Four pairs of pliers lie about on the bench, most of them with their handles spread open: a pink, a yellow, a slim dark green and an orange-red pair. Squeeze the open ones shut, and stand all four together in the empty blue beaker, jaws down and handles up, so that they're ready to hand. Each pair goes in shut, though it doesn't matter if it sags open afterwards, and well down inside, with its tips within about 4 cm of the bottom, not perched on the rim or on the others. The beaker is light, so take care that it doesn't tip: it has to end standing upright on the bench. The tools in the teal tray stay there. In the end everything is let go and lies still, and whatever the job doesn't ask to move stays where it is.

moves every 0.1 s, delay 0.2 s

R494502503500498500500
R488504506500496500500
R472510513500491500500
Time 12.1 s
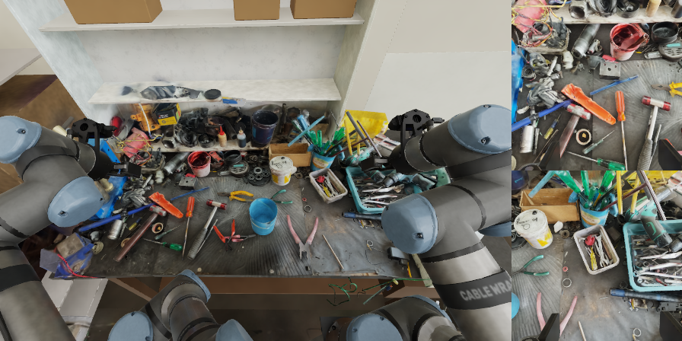C550 R585624357500587549600500500088 L402627355499588548600500502087

R458516520500487500500
R440525528500481500500
R427533534500477500500
R418540538500474500500
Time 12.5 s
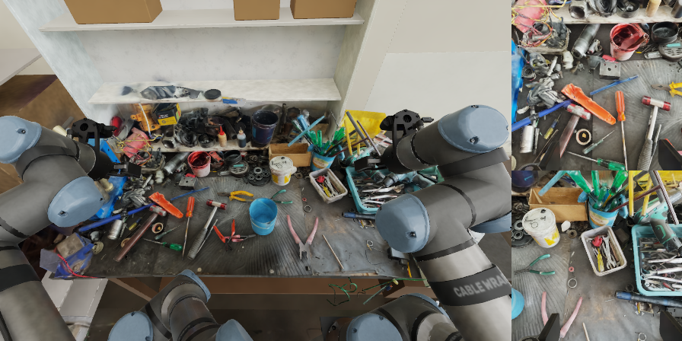C550 R578627360496587549600501508088 L402627355499588548600500502087

R413545540500472499500
R411549540500471499500
R411553540500470499500
R412556539499470499500
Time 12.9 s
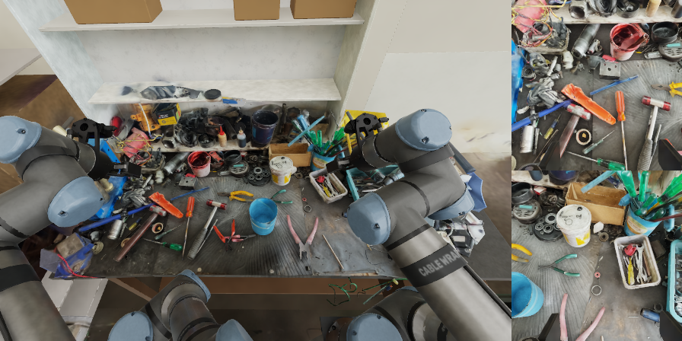C550 R558636369486587547596500529088 L402627355499588548600500502087

R413559539499470500500
R415561538499470500500
R416564537500470500500
R418566536500470500500
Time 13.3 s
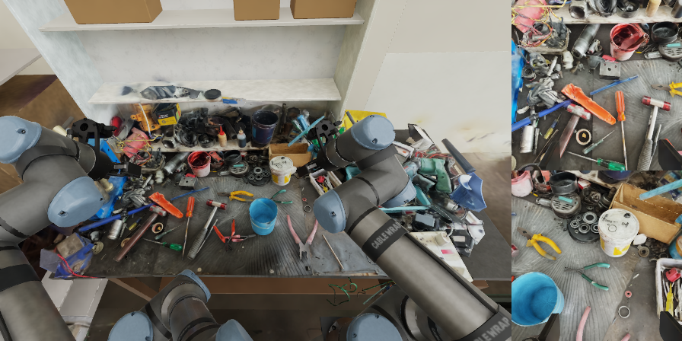C550 R537650378475588541585500552088 L402627355499588548600500502087

R419569536500470500500
R421571535500469500500
R422572535500469500500
R424574534500469500500
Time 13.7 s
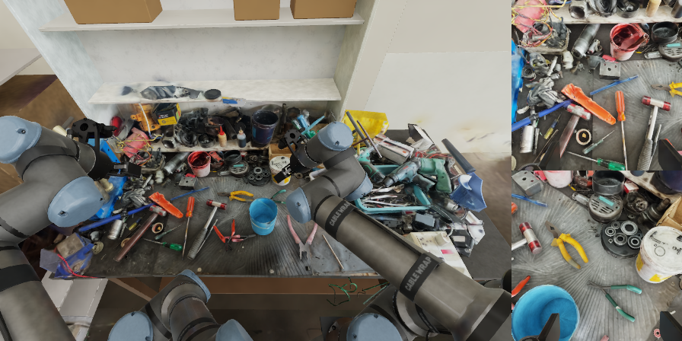C550 R517666387466588533570500572088 L402627355499588548600500502087

R426576533500470500500
R429580532500470500500
R432582531500470500500
R436586529500470500500
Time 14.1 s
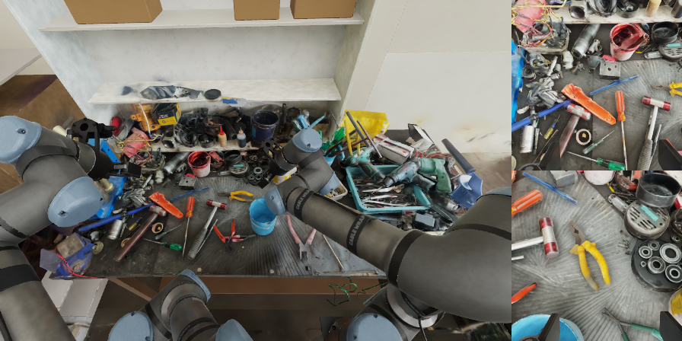C550 R499684395459588523549500587088 L402627355499588548600500502087

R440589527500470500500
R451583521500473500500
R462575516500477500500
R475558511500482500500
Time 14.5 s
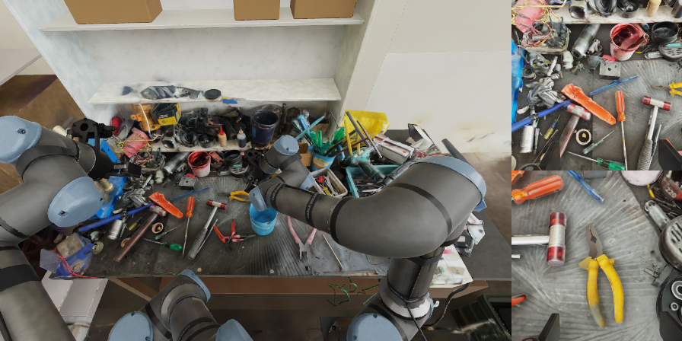C550 R484704401455588512526500596088 L402627355499588548600500502087

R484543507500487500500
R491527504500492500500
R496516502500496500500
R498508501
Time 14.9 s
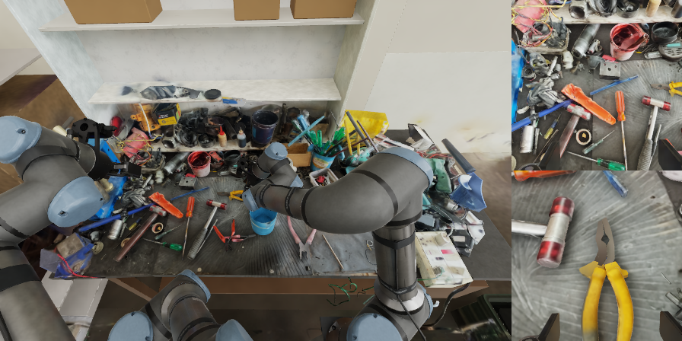C550 R478717403453588506513500599088 L402627355499588548600500502087

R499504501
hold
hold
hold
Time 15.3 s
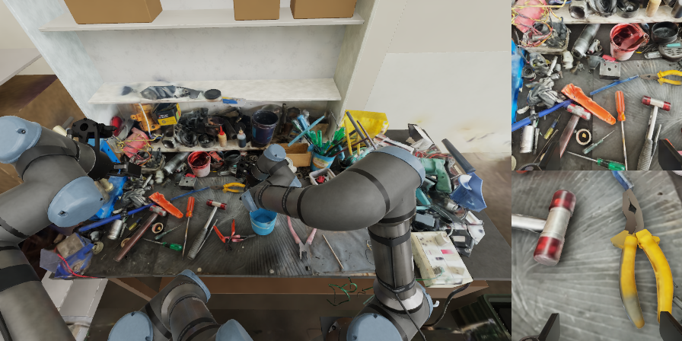C550 R478720403453588505511501599088 L402627355499588548600500502087

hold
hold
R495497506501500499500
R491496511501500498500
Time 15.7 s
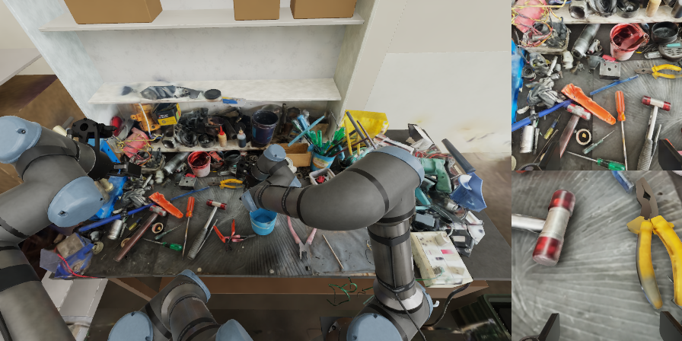C550 R477720404453588505511500599088 L402627355499588548600500502087

R477492525503499495500
R465490538503499493500
R457496544504499491500
R453503546504499491500
R462509535504499492500
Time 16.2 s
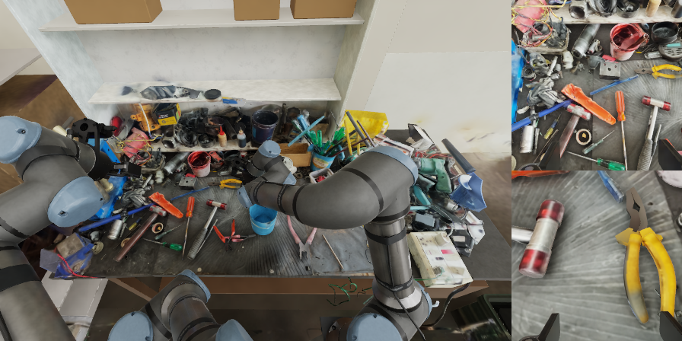C550 R471718411457590507510497599088 L402627355499588548600500502087

R471513525503499494500
R482511514502500496500
R490508507
R495505503
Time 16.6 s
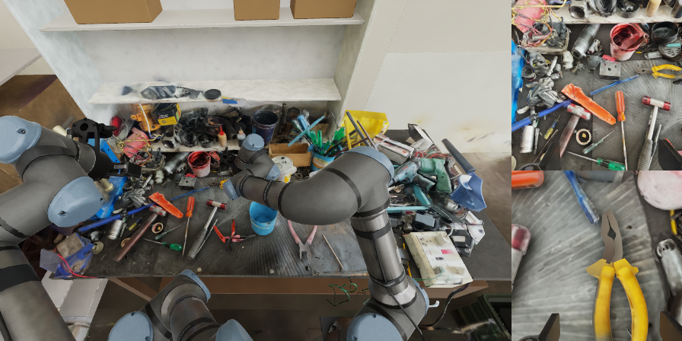C550 R462720419462592509509494599088 L402627355499588548600500502087

R498503501
R499502500
hold
hold
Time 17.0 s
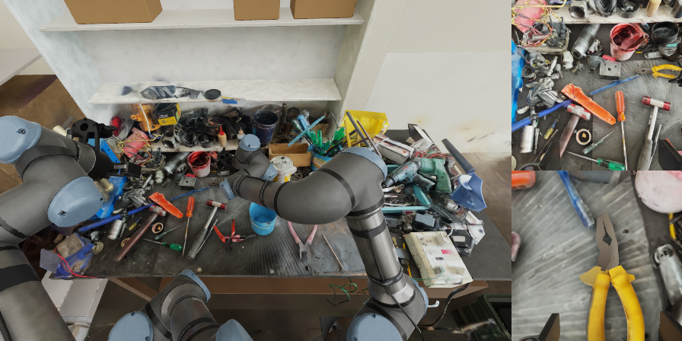C550 R461721420463592510509493599088 L402627355499588548600500502087

hold
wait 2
R498503503500500500484
R495506506500500500484
R494514508500500500484
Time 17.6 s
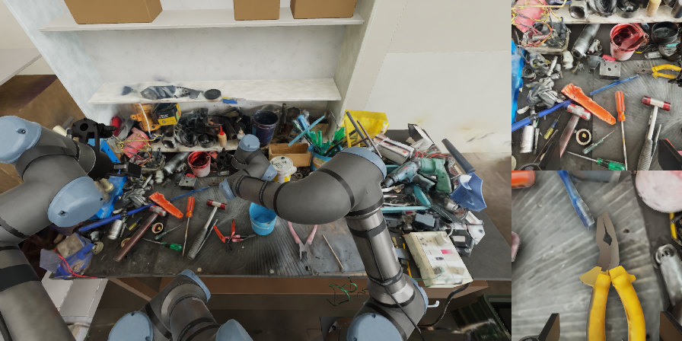C550 R461721420463593510509493599088 L402627355499588548600500502087

R494521508
R495522506
R497520505
R498514503
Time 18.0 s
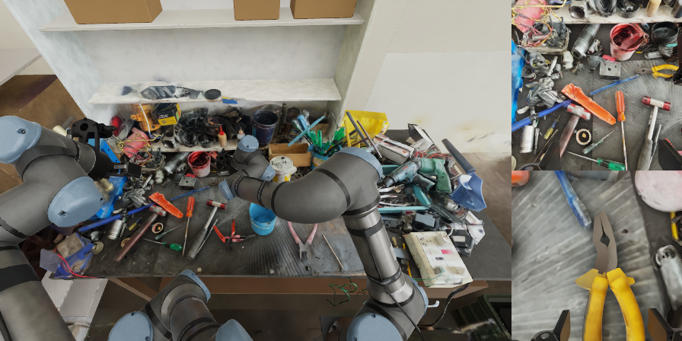C550 R460724421464593510509493599072 L402627355499588548600500502087

R499509502
R499504501
hold
R499500501500501500495
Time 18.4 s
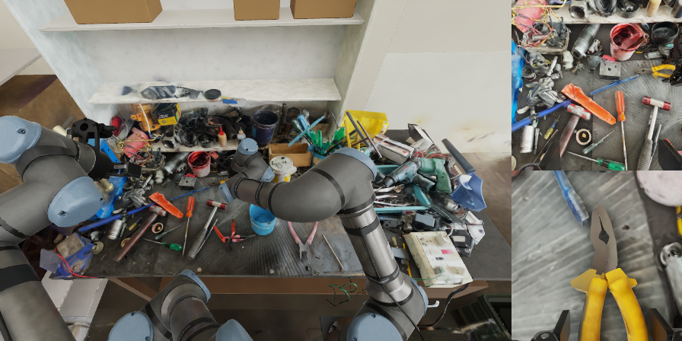C550 R459728422464593510509493599072 L402627355499588548600500502087

R498498501499501500495
R498498500499501500460
R498497500499500500460
R499498499499500500460
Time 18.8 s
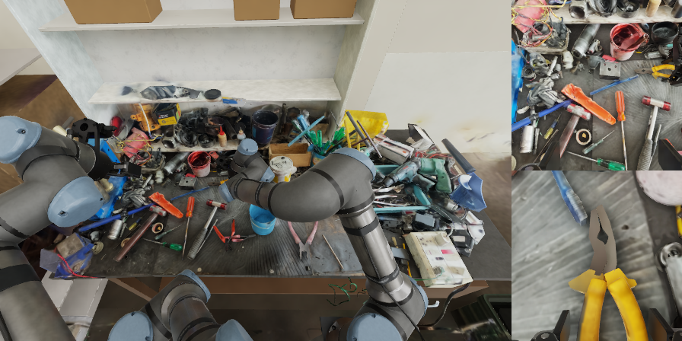C550 R459729422463593510510493599070 L402627355499588548600500502087

R500499499499500500460
R500499499500500500460
R500499499500500500460
R500499499500500500460
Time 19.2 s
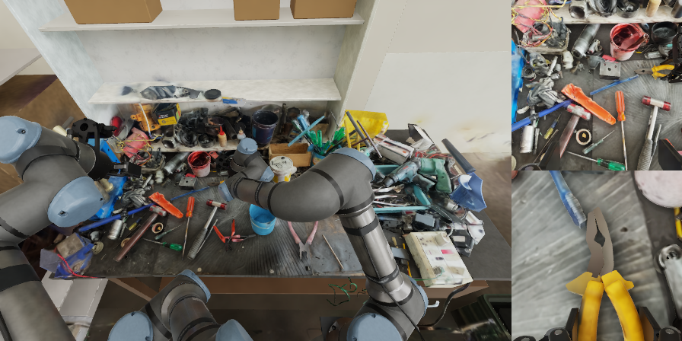C550 R459728422463593509510494599057 L402627355499588548600500502087

R501491499
R501482498
R502462497
R502444496
R502441495
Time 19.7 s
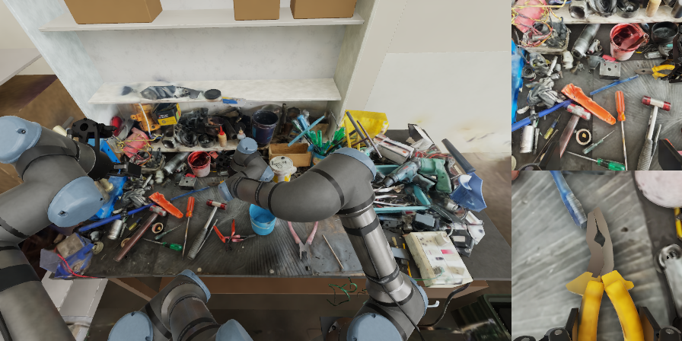C550 R459726422464593509510494599057 L402627355499588548600500502087

R502444496
R501459497
R501473498
R500483499
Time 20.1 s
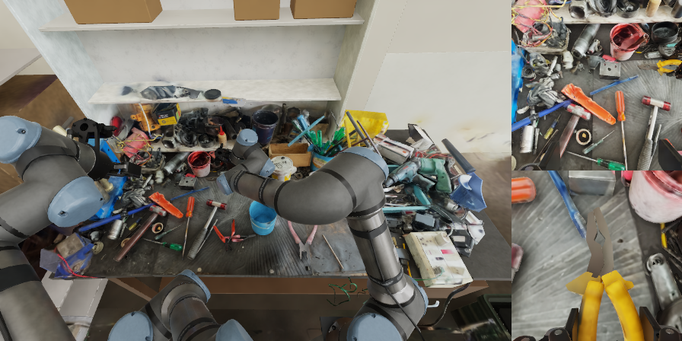C550 R460713420464593509510494599057 L402627355499588548600500502087

R500490500
R500494500
R499495501
R499496501
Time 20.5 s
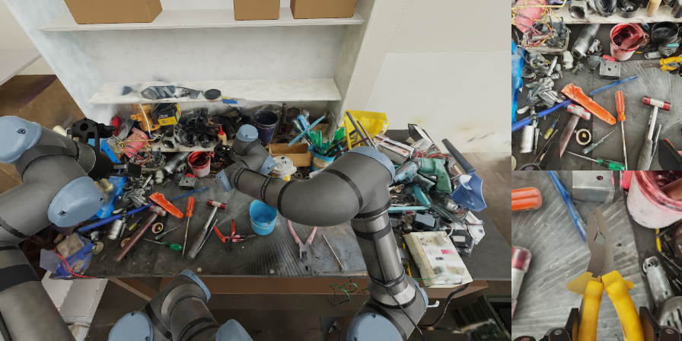C550 R460710420464593509510494599057 L402627355499588548600500502087

R499498501
hold
hold
hold
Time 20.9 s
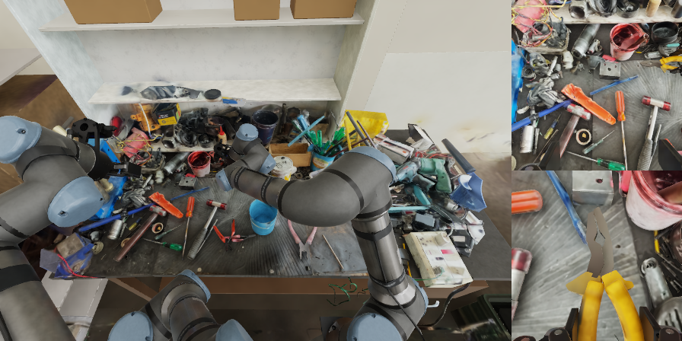C550 R460709420463593509510494599057 L402627355499588548600500502087

hold
R501494500502497497490
R501488500504494495490
R504469497510487488490
R506453495515480481490
R513435488521472473490
R519422482526466468490
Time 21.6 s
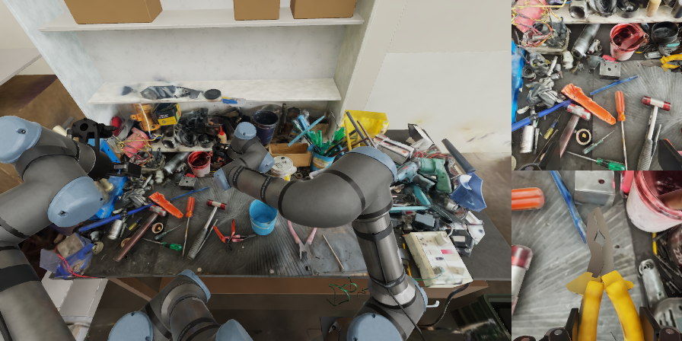C550 R460705420468594512503488599057 L402627355499588548600500502087

R529418471529462464490
R537417463531460461490
R547426452531459460490
R553433445532459459490
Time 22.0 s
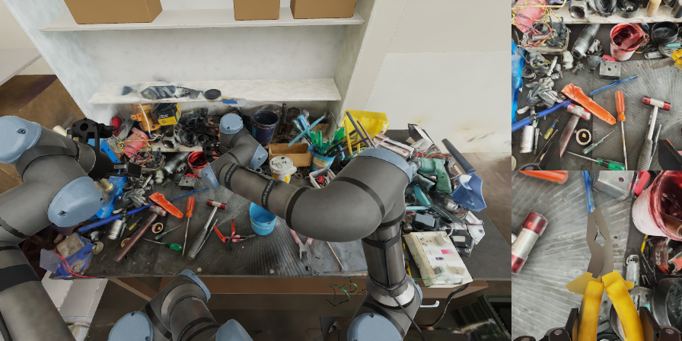C550 R464689417485596525475472593057 L402627355499588548600500502087

R559444438532458459490
R562453434532458458490
R565464430533458458490
R567474428533458458490
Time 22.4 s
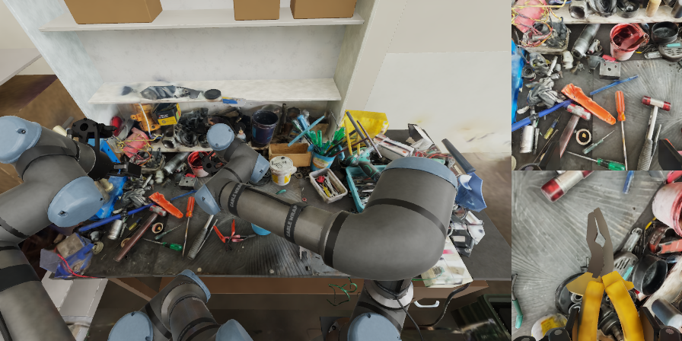C550 R477671402505585552431465564057 L402627355499588548600500502087

R564484431531461461490
R561492435529463464490
R550498447523471471490
R540502459518477477490
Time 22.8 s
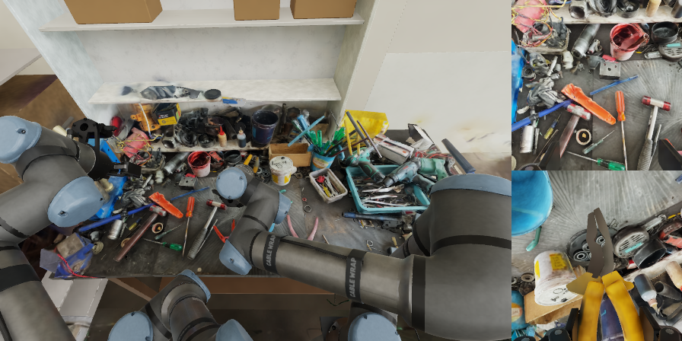C550 R493664385508565575406480527057 L402627355499588548600500502087

R527503473512485485490
R516503484507491491490
R509502492504495495490
R505502496502498497490
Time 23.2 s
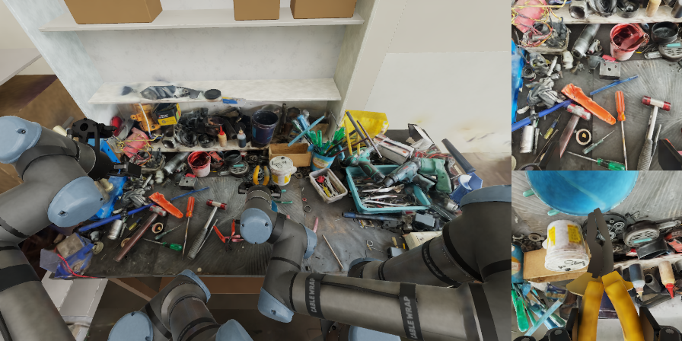C550 R502664376503553585400494507057 L402627355499588548600500502087

R503502498
R502502499
hold
hold
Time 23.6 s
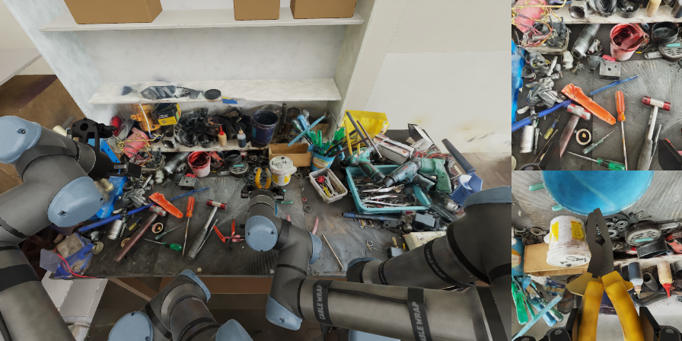C550 R503664375503551586400496505057 L402627355499588548600500502087

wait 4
R499505500
R499511501
R499527501
R500541501
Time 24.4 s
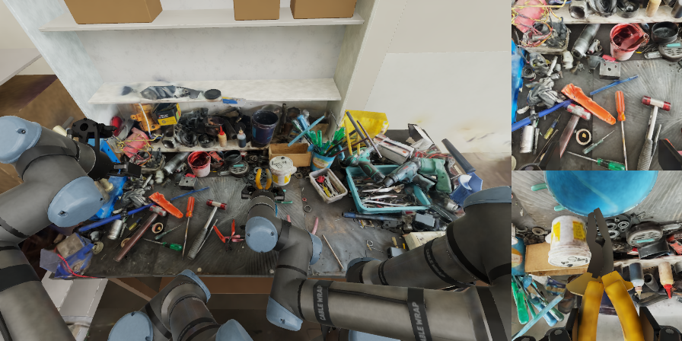C550 R503665375503551586400497505057 L402627355499588548600500502087

R500555500
R500564500
R500565500
R501564500
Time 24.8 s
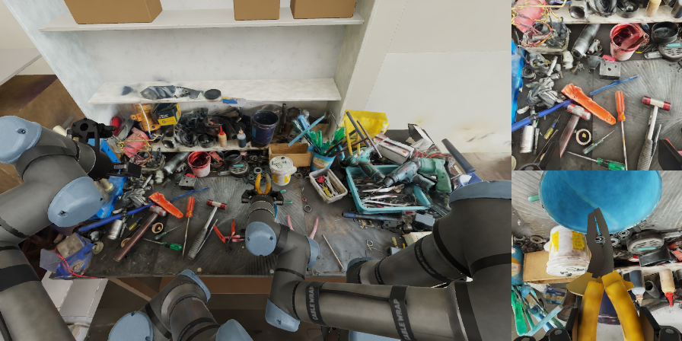C550 R503675375503551586400497505057 L402627355499588548600500502087

R501556500
R501549500
R501539499
R501533499
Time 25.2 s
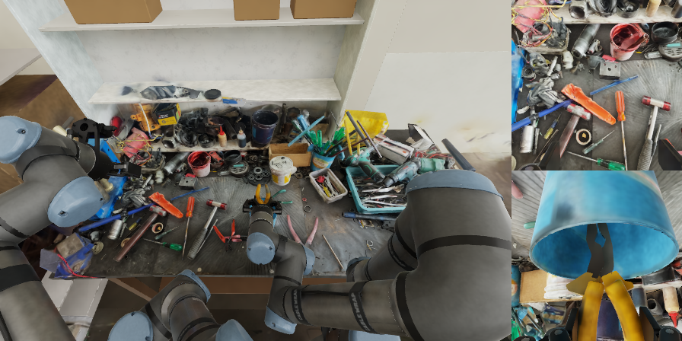C550 R503690375503551586400497505057 L402627355499588548600500502087

R501524499
R500518500
R500511500
R500507500
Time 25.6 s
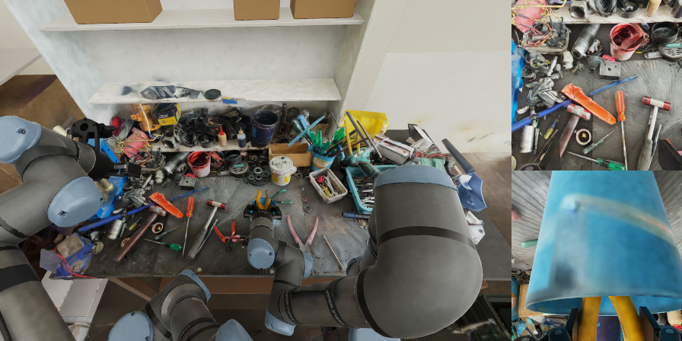C550 R503698375503551586400497505057 L402627355499588548600500502087

R500504500
hold
hold
hold
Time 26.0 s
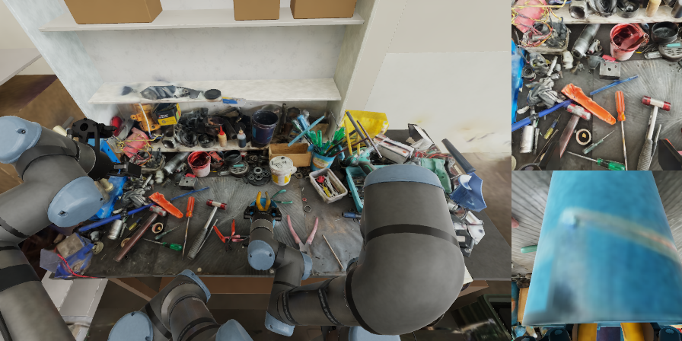C550 R503699375503551586400497505057 L402627355499588548600500502087

hold
hold
R500499500500500500514
R500499500500500500510
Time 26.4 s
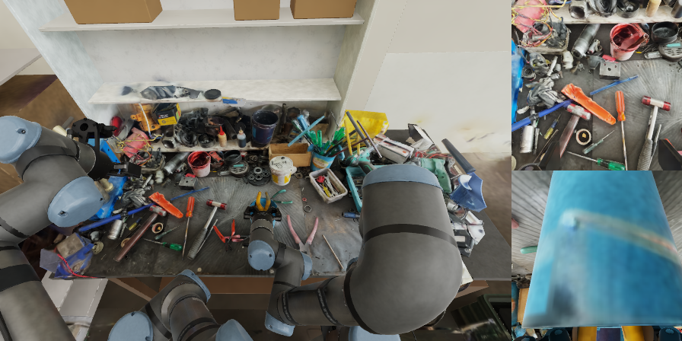C550 R503699375503551586400497505057 L402627355499588548600500502087

R500499500500500500510
R500499500500500500510
R500499500500500500509
hold
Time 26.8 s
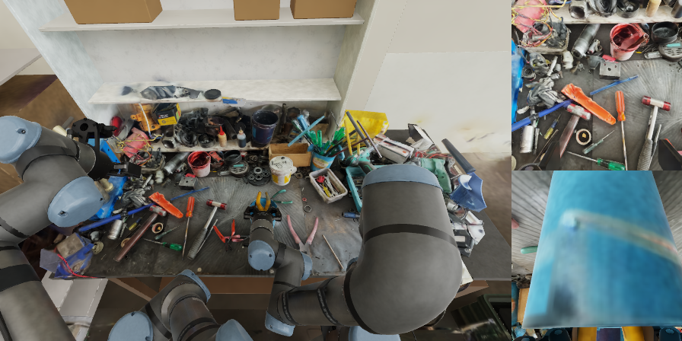C550 R503699375503551586400497505069 L402627355499588548600500502087

hold
hold
hold
R500497498
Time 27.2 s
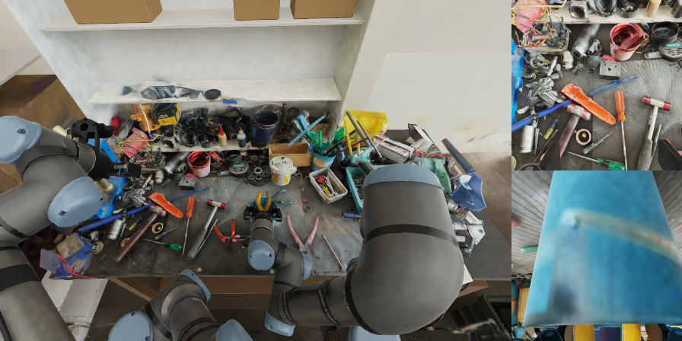C550 R503699375503551586400497505067 L402627355499588548600500502087

R500494495
R499482486
R498471477
R492458466488498499500
R493462469487498499500
R487453461474496498500
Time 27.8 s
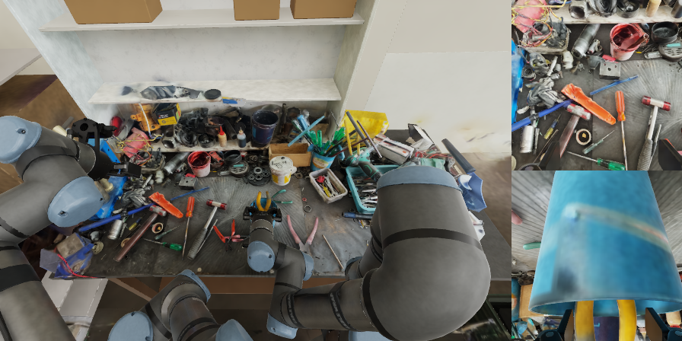C550 R502694372503552586400497505067 L402627355499588548600500502087

R471461464462494496521
R454468466450493494521
R442487476441491493521
R434504486436491493521
